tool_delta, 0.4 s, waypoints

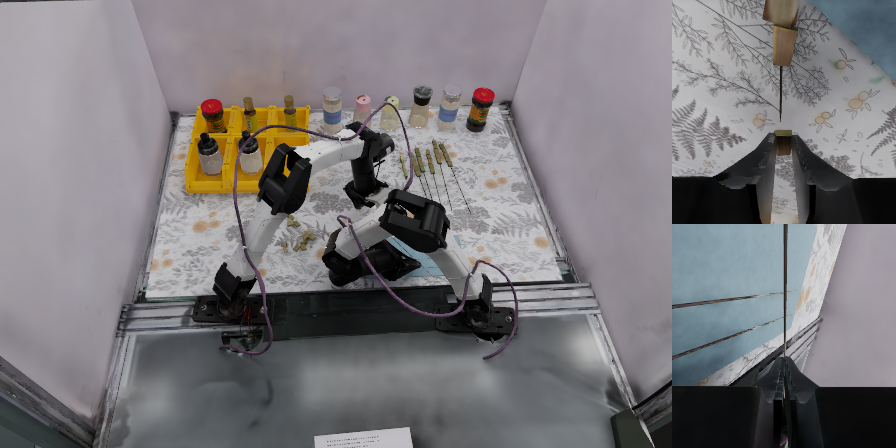R 205 1109 719, 74 43 51, 35 -90 25, 1. L 68 1095 901, 15 97 -19, -75 -1 -66, 13. Camera 1155, 0 79 61, 100 0 0

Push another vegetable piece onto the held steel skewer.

R500500500500500500499 L527500508499499507497
